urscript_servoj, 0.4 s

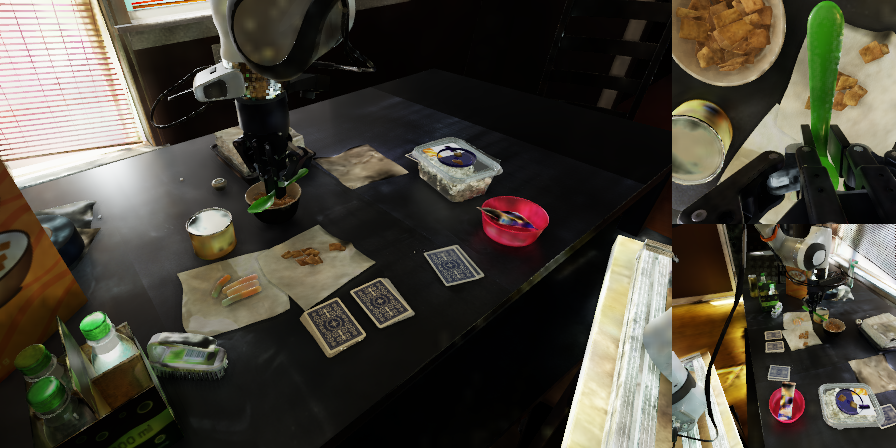R joints 0 27 10 -108 -8 134 -79, 624 105 141, 0 -2 -100, -100 -9 0, 16. Camera 209 495 486, 48 -64 -60, -82 -58 -3
servoj([0.0046, 0.4763, 0.1783, -1.8873, -0.1471, 2.3372, -1.3841])
rq_move(208)

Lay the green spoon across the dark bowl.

servoj([-0.0715, 0.7042, 0.1702, -1.5304, -0.1328, 2.2033, -1.5599])
rq_move(255)
